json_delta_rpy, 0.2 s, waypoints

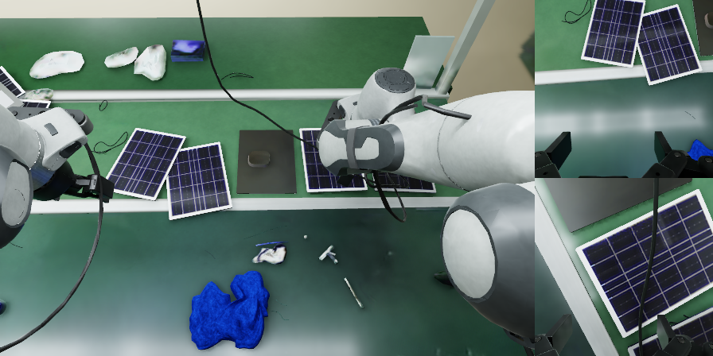R 681 -224 101, 19 4 -98, 89 -42 16, 88. L 486 322 288, 30 0 -95, -6 -100 -2, 88. Camera 115 -12 877, 57 -1 -82, -1 -100 0

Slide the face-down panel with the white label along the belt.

{"right": {"position": {"x": -18.7, "y": 1.7, "z": 25.6}, "rotation": {"roll": 3.4, "pitch": -1.4, "yaw": -13.5}}, "left": {"position": {"x": 51.6, "y": -5.3, "z": -38.5}, "rotation": {"roll": 1.2, "pitch": 3.0, "yaw": -1.9}}}
